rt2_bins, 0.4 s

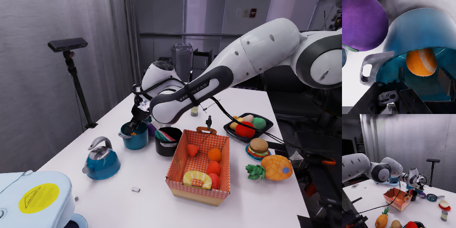R 883 -35 58, 47 -2 -88, 1 100 -2, 52. Camera 518 512 525, 27 -81 -51, -95 -32 0

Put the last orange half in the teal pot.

0 116 129 160 128 128 128 104
